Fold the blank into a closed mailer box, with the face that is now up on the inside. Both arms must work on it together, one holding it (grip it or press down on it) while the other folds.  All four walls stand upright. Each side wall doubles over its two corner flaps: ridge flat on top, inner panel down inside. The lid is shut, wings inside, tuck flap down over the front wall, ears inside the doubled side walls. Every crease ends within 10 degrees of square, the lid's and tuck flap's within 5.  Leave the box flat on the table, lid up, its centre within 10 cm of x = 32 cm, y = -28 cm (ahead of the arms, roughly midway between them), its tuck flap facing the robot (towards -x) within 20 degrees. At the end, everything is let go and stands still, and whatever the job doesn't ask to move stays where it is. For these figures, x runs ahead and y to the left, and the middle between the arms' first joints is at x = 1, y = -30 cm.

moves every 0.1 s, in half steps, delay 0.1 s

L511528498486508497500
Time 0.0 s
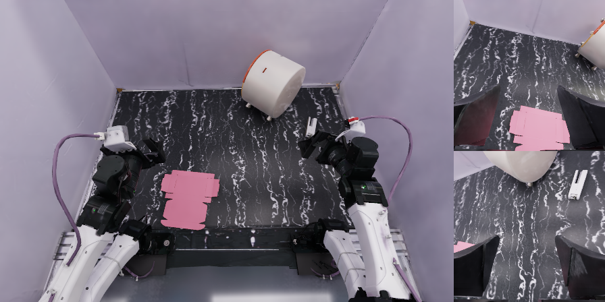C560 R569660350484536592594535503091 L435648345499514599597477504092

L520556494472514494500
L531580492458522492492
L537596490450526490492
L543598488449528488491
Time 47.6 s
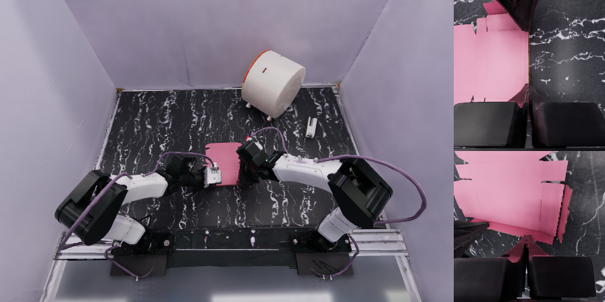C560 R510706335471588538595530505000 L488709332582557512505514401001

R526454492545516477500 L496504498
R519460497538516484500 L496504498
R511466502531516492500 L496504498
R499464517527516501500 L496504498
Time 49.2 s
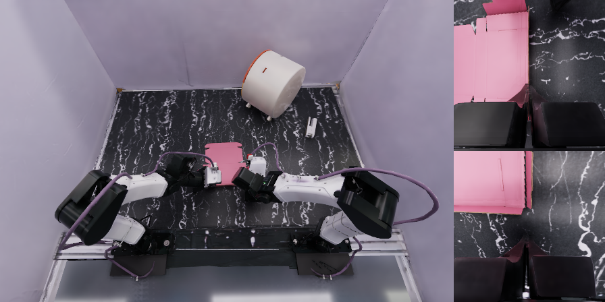C560 R520712325493588548600505505000 L487709332581557512505514401002

R458472545522508522500
R459472544522508522500
R459472544522508522500
R458472542522508522500
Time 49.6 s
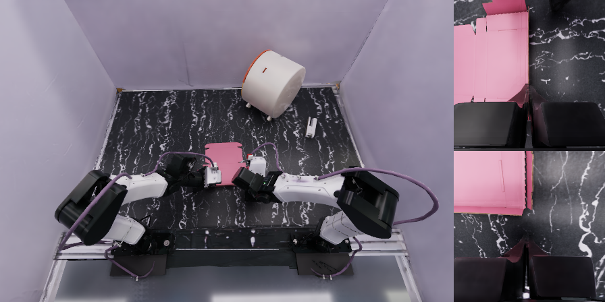C560 R519712325492587549600506505000 L487709331581557512505514401002

R462474540521506520500
R464474533517504518500
R471478524512502514500
R478482517508502512500
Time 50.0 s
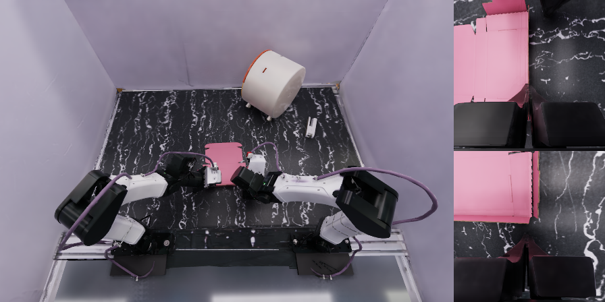C560 R516711329489583554599511503000 L487709331581557512505514401002

R485486510504500507500
R490488507
R492490503
R494492502
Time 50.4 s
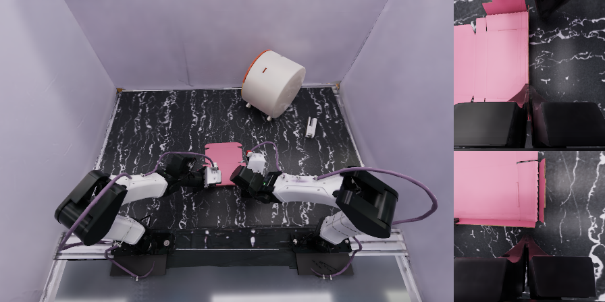C560 R515710330488582556599513503000 L487709331581557512505514401002

R494492502
R494492502
R496492501
R497494499
hold
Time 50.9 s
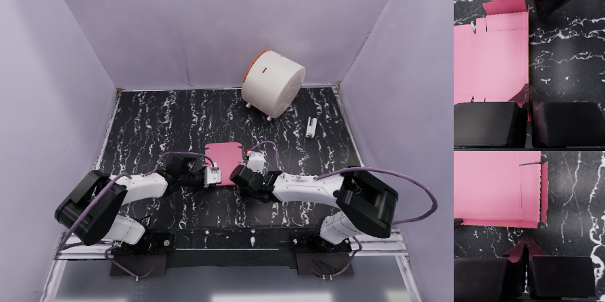C560 R514709331487581556599514503000 L487709331581557512505514401002

hold
hold
hold
hold
hold
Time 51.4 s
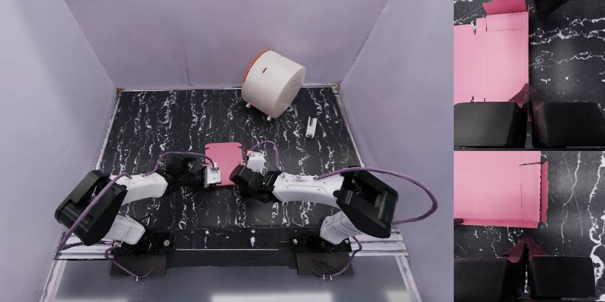C560 R515709330487582556599513503000 L487709331581557512505514401002

hold
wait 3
R499502510499502503500
R502502521
R503502529
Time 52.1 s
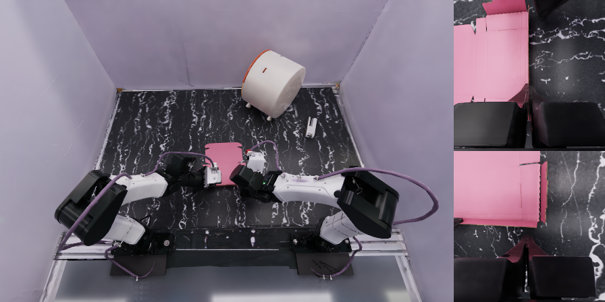C560 R515709331488582556599513502000 L487709331581557512505514401002

R501502533499502503500
R493504529
R487508523
R486512522
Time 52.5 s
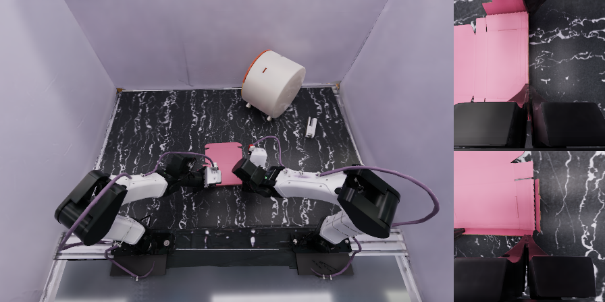C560 R516707335488581557599515500000 L487709331581557512505514401001

R487516523
R490516521
R491516518
R491518511
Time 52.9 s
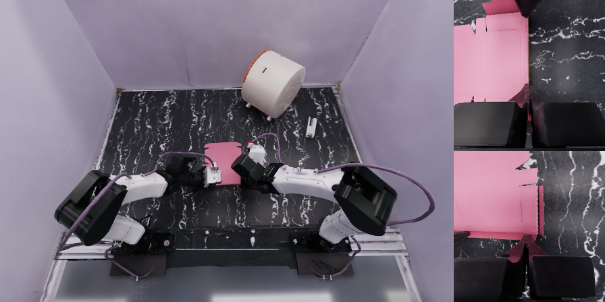C560 R515708338487582556599515501000 L487709332581557512505514401001

R487514509
R485512510
R485512510
R486514512
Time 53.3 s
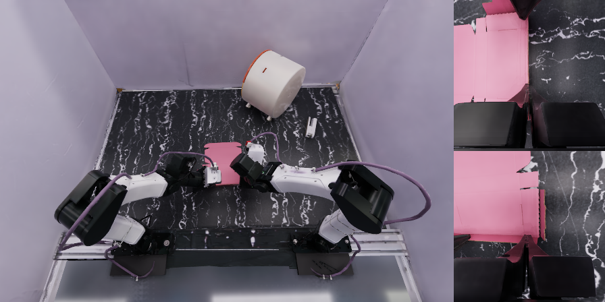C560 R514708339487582557599515501000 L487709332581557512505514401002

R488514508
R490514507
R493514504
R493514504
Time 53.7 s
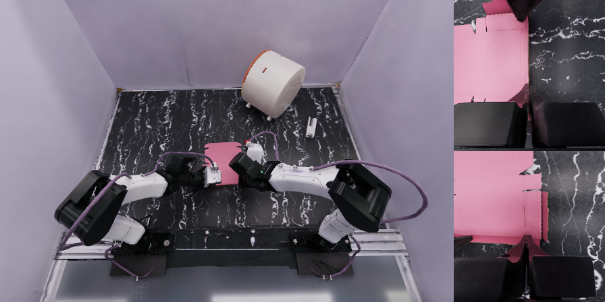C560 R513708339487582557599515501000 L487709332581557512505514401002

R493514504
R493514504
R495512503
R495506503
R497502502
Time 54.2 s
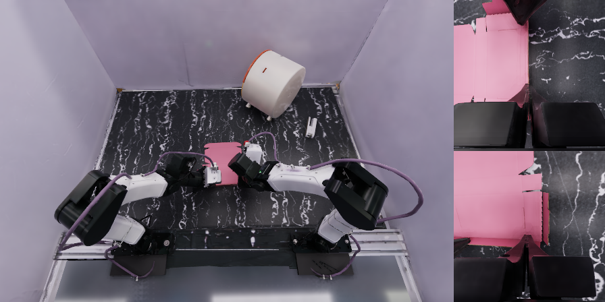C560 R513709340488582556599514501000 L487709332581557512505514401002

hold
hold
hold
hold
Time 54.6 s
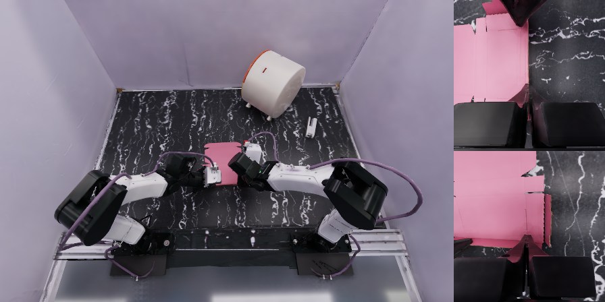C560 R512709340487582556599515501000 L487709332581557512505514401002

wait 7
R506496506
R508492512
R508476512
R503462508
R500448500
R502440496
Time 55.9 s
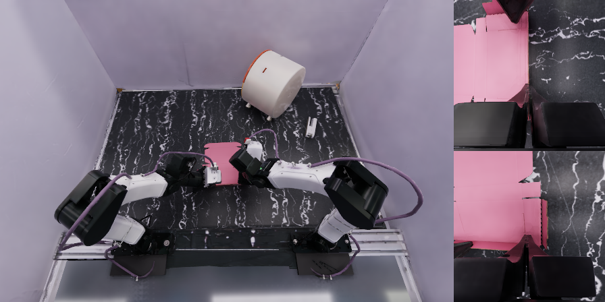C560 R513707342488582556599514501000 L487709332581557512505514401002

R505448489501512509514
R506462484501526516508
R510476479499538524510
R514486478500546529500
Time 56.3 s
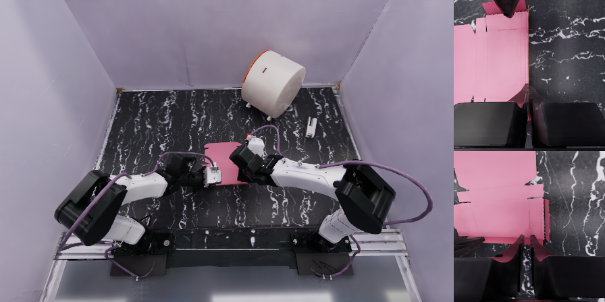C560 R512701342486581557598521494008 L487709332581557512505514401002

R517492472500550529509
R516494473501552531507
R512492478502554532510
R516492480504556531506
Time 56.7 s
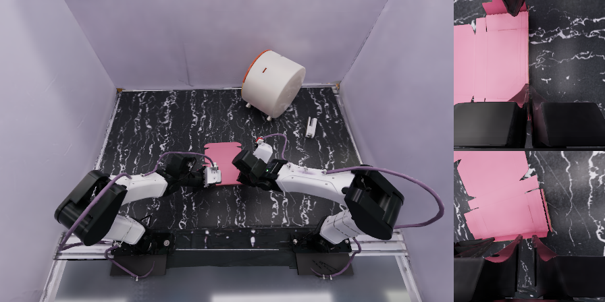C560 R513701338487580558590534474019 L487709332581557512505514401002

R514490481505558533510
R514490481505558533507
R517492482504558531510
R522494483504558531506
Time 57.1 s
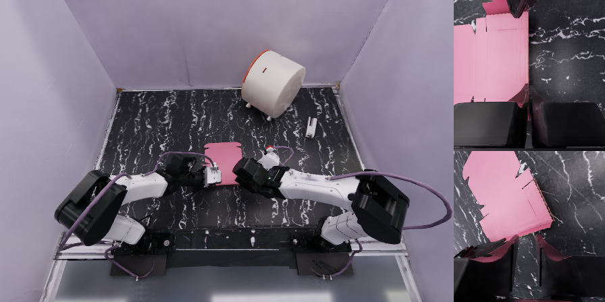C560 R512700335489578562575547454030 L487709332581557512505514401002

R526510488504544521500
R526524492503530512500
R524532496505518504500
R514520500506512501500
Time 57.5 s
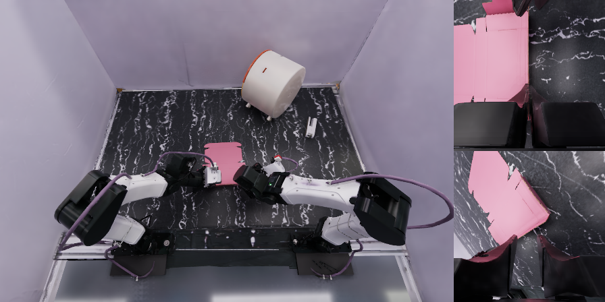C560 R514702334492577563563553443034 L487709332581557512505514401002

R511520502506508501500
R512522499504506499500
R513526498505506497500
R515528497504506495500
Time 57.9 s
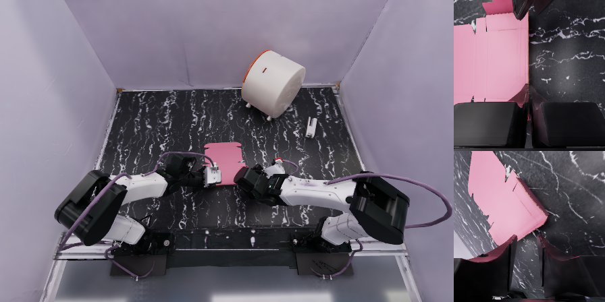C560 R513704334491577563561554442034 L487709332581557512505514401002

R513528498504504495500
R513526498505504497500
R513520498505504497500
R513514498505504497500
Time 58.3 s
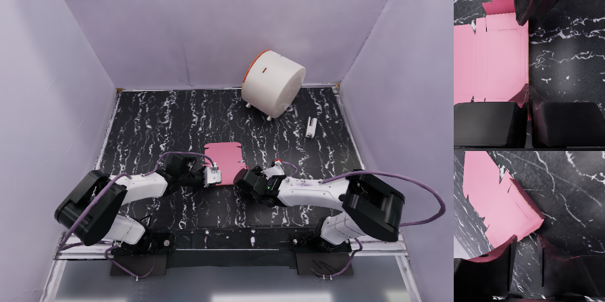C560 R513707334492577563561554442034 L487709332581557512505514401002

R512508497505504497500
R515508497504504495500
R517508496504504495500
R517508496504504495500
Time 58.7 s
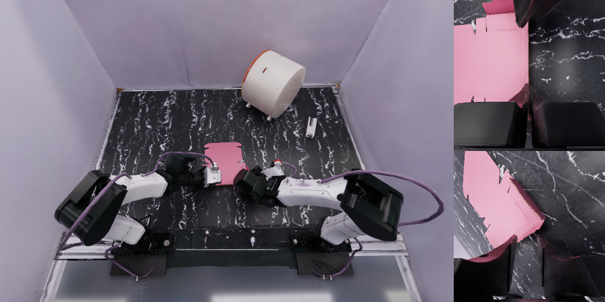C560 R513707334492577564560555442034 L487709332581557512505514401002

R514508496504504495500
R509504496
R504500499
R504500499
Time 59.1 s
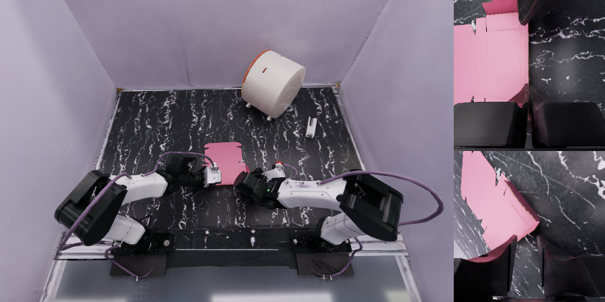C560 R515708334494576565560555442034 L487709332581557512505514401002

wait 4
R501500509
R501502516
R501500519
R496500519
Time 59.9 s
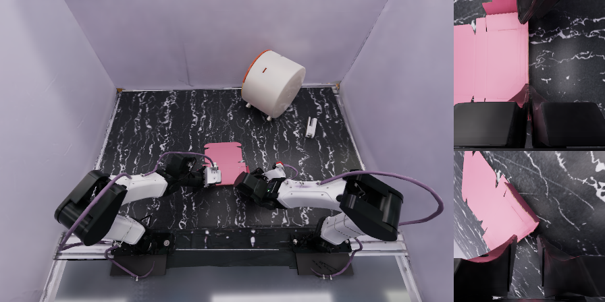C560 R515708335495575566560555442034 L487709332581557512505514401002

R492500520
R487500521498494501500
R483498521498494504500
R481494522499494506500
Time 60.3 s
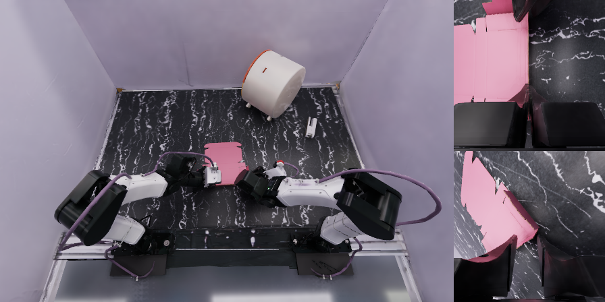C560 R517709337497575566561553441034 L487709332581557512505514401002

R478492522499494506500
R476490518499494506500
R476490514497494507500
R474488512498494508500
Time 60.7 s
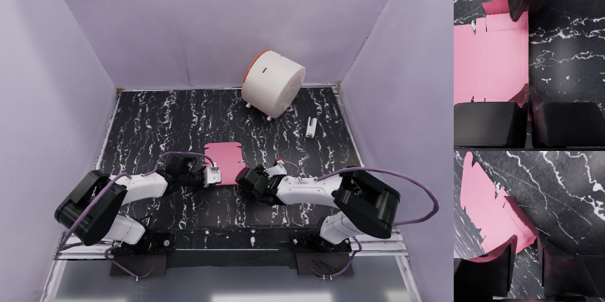C560 R517710338498576565561553441034 L487709332581557512505514401002

R474486512498494508500
R474486512498496508500
R474486512500496507500
R476486511500496507500
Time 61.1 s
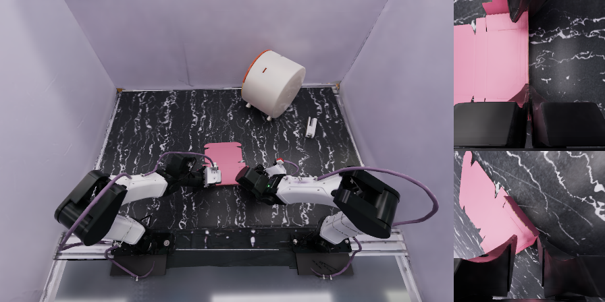C560 R517710338497577564562552441034 L487709332581557512505514401001

R478486510501498509500
R478484510502498511500
R479486509504500509500
R481486508504500509500
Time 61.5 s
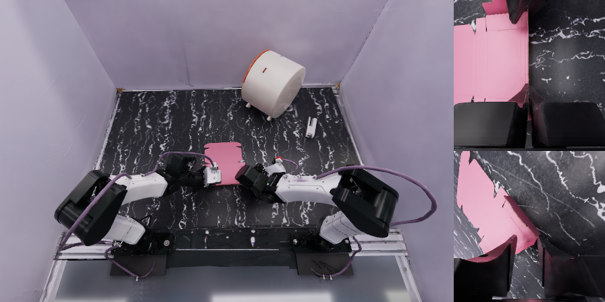C560 R517710338497577563563551441035 L487709332581557512506514401001

R484486508506500508500
R486486507504502507500
R486488507504502507500
R486488507504502507500
R491488497504500507500
R493488486503500508500
R498488475503502508500
R501488466503500508500
R501474468503500508500
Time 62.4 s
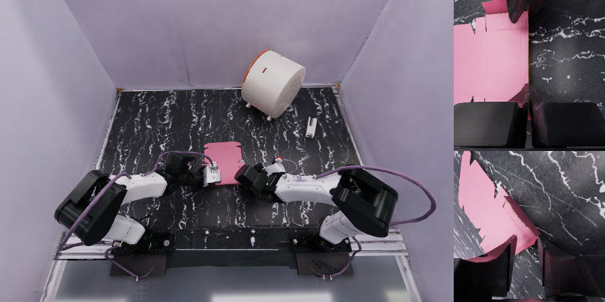C560 R516709338497576565562552441035 L487709332581557512506513401002

R500464471500498507500
R502456477
R501450483 L502504499
R501460487 L502504499
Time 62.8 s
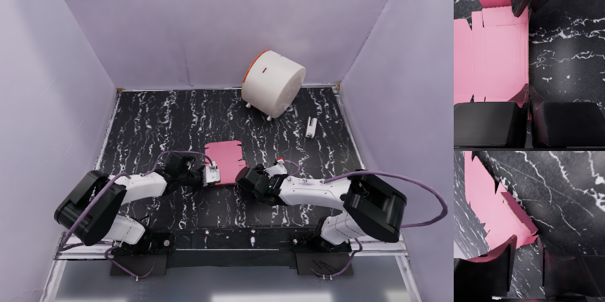C560 R516704336495575566561554442035 L487708332582556512506513401002

R501474487 L502504499
R501486487 L502506499
R499488488 L500506500
R499488488 L500506500
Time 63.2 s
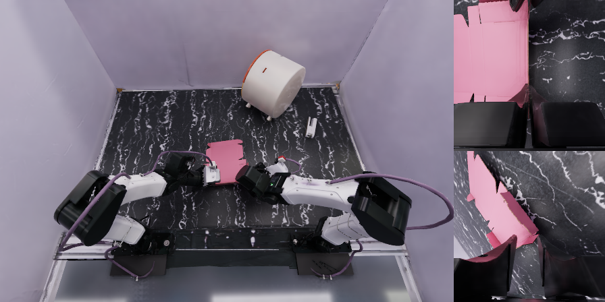C560 R516702336495576565560555442035 L487708332582556512506513401002

R504492488 L500506500
R527520487494500487500 L502506499
R541544482490500478500 L502506499
R541548482490500478500 L500506500
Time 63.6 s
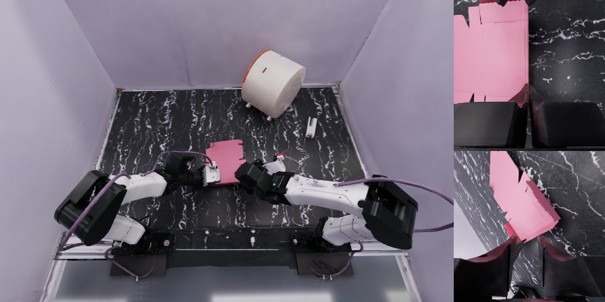C560 R511695337487572568555562445035 L487708332582556512506513401002

R538544484491500479500 L500504500
R533538488493500483500 L500504500
R522528493496500486500
R513512498497500492500
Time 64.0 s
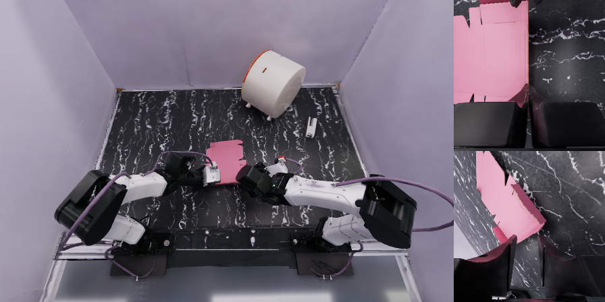C560 R515700335493576565560555442035 L487708332582556512506514401002

R504502502 L500504500
R502498503
R498496504
R498496504
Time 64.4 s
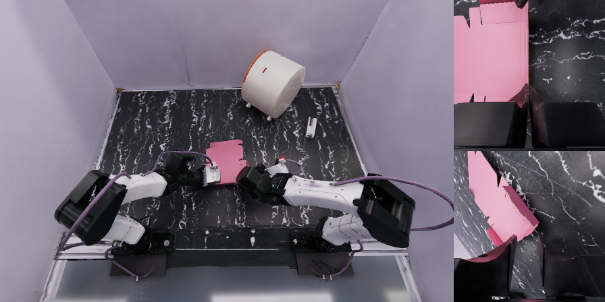C560 R516701334494577564561553442035 L487708332582556512506514401002

R498496504
R498496504
R497496502
R497496502 L500504500
R497496502
R497496502
R497496502
R497496502
R498496504 L500504500
R498496504
R494496523 L499504498
R491496544
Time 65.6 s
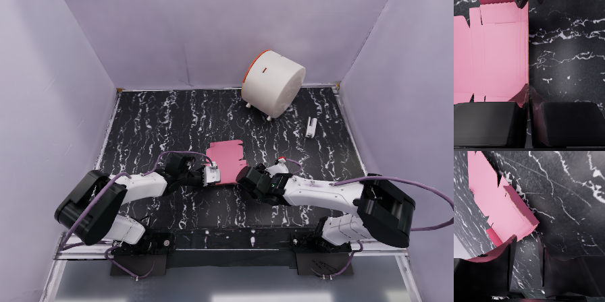C560 R516701334494577564561553442035 L487708332582556512505514401002

R488498561
R479494567
R473490547502494506500
R473494535507496510500 L501504497
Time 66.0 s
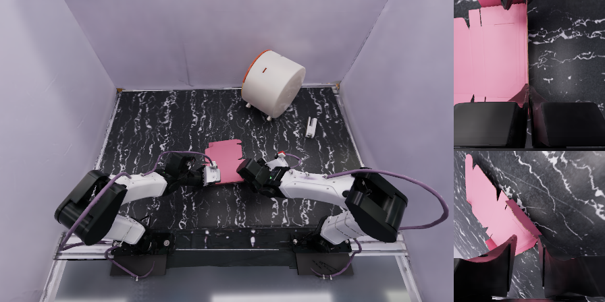C560 R518704341498579561563548439035 L487708333582556514507514401001

R473498528511498512500 L501502494
R473496528511500512500 L501504494
R474502527512502514500 L501504494
R476502526510502515500 L501504494
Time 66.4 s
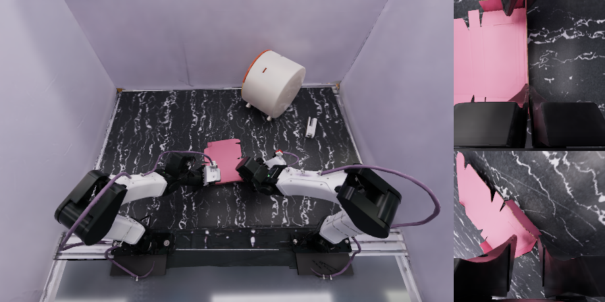C560 R518707341498580561565547440035 L487708333581556514508514401001

R476504526511502517500 L503502493
R478500524510502515500 L502502492
R480502521509502513500 L502502492
R485504517508502512500 L502502492
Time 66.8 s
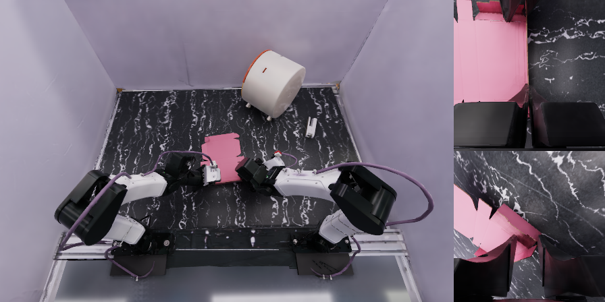C560 R516709342497579562564549441035 L487708333581557514508514401001

R485508517508502512500 L502502492
R486510514508502512500 L502502492
R486508514507502510500 L502502492
R487506513506502508500 L503502491
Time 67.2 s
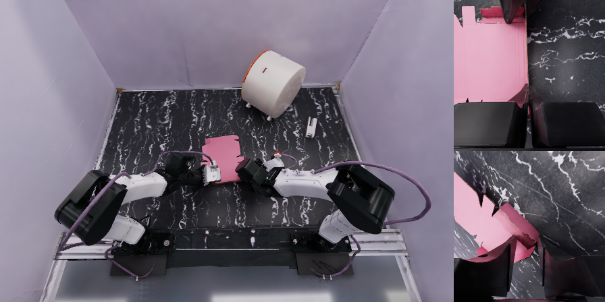C560 R516710343496578563563551441035 L487708333581557515508514401002

R487506513506502508500 L503502491
R487504513506502508500 L503502491
R487504513506502508500 L503502491
R487504513506502508500 L503502491
R487504513506502508500 L503502491
R487504513506502508500 L503502491
R488484511506502508500 L503502491
R488464511506502508500 L503502491
R488446511506502508500 L503502491
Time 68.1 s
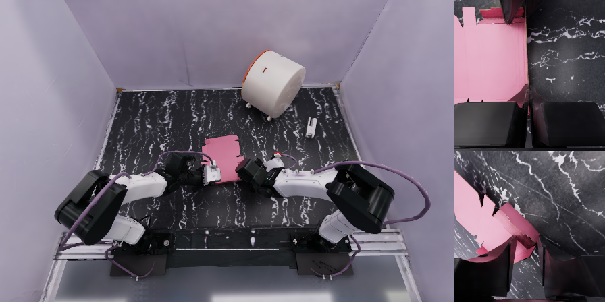C560 R516710343496578563563551441035 L487708333581557515508514401002

R488428508506502508500 L503502491
R487430509506502508500 L503502491
R485444510506502508500 L503502491
R482460495507502510500 L503502491
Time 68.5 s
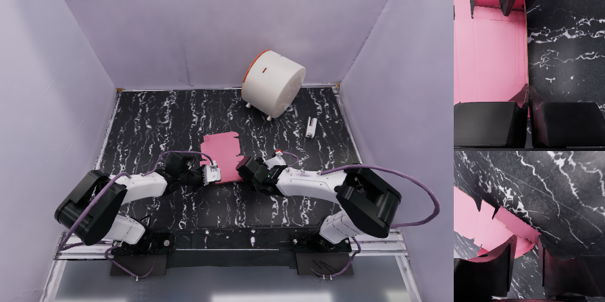C560 R517705342497578562564549441035 L487708333581557515508514401002

R482466476507502510500 L503502491
R482468459507502510500 L503502491
R486472450507502510500 L503502491
R498486458503504505500 L503502491
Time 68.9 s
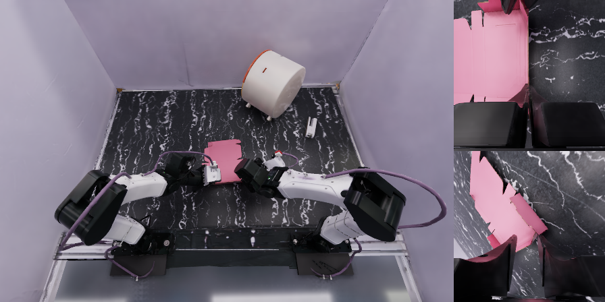C560 R513701338492576564562554444035 L487708333581557515508514401001

R513510472500506500500 L503502491
R519526485498506497500 L502502492
R517532489498504497500 L503502491
R512530492 L503502491
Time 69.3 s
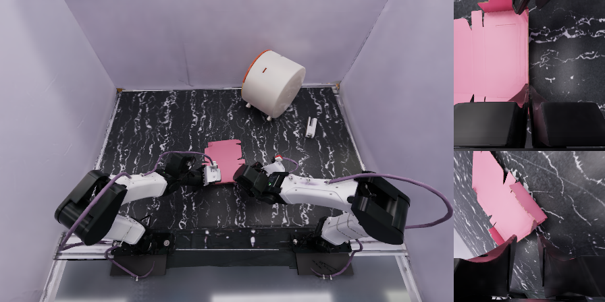C560 R514702335493576565561554443035 L487708333581557515508515401002

R504528495 L503502491
R502528496 L503502491
R502528496 L502500492
R502528496 L502502492
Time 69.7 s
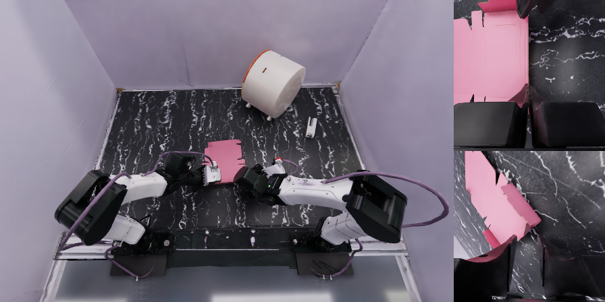C560 R514705335493576564561554442035 L487709333581557515508515401002

R502522496 L503502491
R502516496 L503502491
R502510496 L502502492
R504510495 L503502491
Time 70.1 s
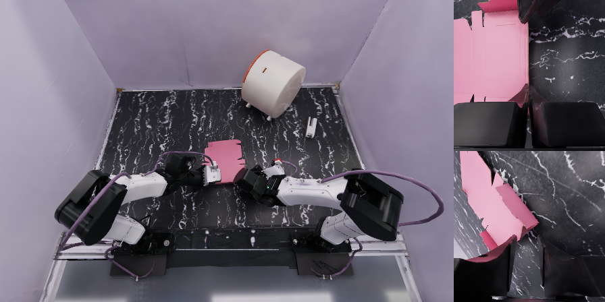C560 R514706335493576565561554443035 L487709333581557515507515401002

R506510494 L503502491
R506510494 L502502492
R506510494 L502502492
R502506496 L503502491
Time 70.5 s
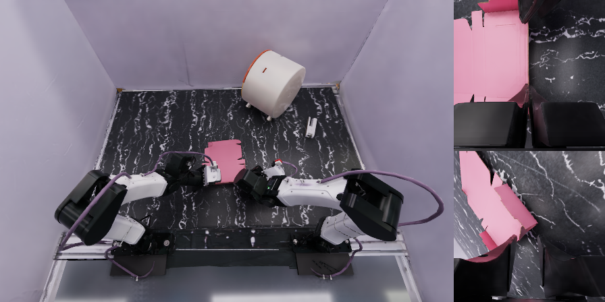C560 R514707335493576565561555442035 L487709333581557515507515401002

R501504497 L502502492
R501504497 L502502492
R502504496 L502502492
R502504496 L502500492
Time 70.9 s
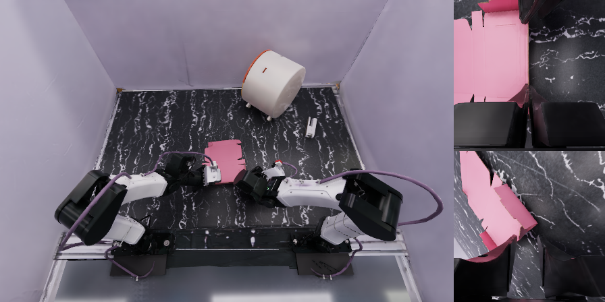C560 R514708335494576565560555442035 L487709333581557514507515401001

R501502497 L503500491
R501502497 L502502492
R501502497 L502502492
R501502497 L502500492
R501502497 L502500492
L502502492
L502502492
L502500492
R502494492 L502502492
R503486486 L502500492
R501478480 L502500492
R502468477 L503500493
R501470483499488491495 L501500494
R498472489498476479495
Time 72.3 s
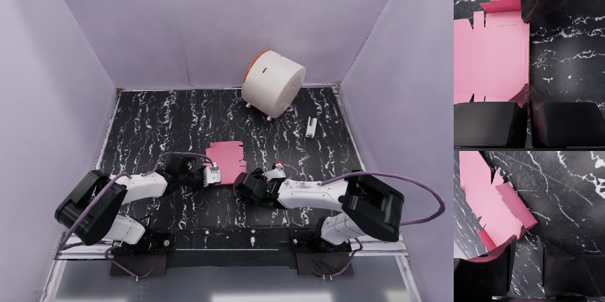C560 R515707332495576564562553442034 L487709332581557513505515401001

R496478498498466472491
R488476503499460469494
R486480504498456468491
R489484505498456465495
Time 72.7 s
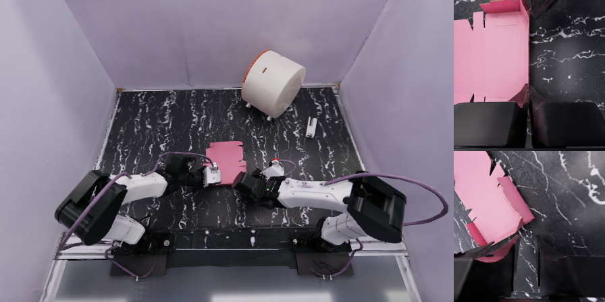C560 R515705331496578562578541453023 L487709332581557513505515401001

R492486506497454463492
R494486506497454463495
R493484507497454463491
R493484507497454463494
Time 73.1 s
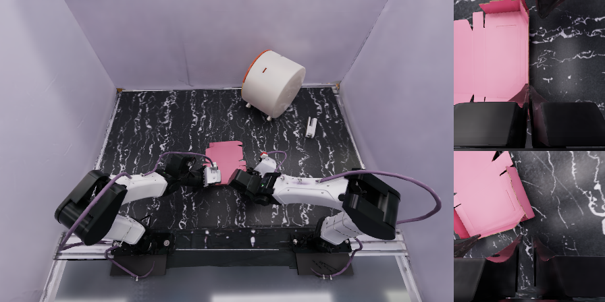C560 R515706330498580560592524470014 L487709332581557513505515401001

R493484507497454463494
R494484509498454465500
R496484508498456465492
R494484509497456466495
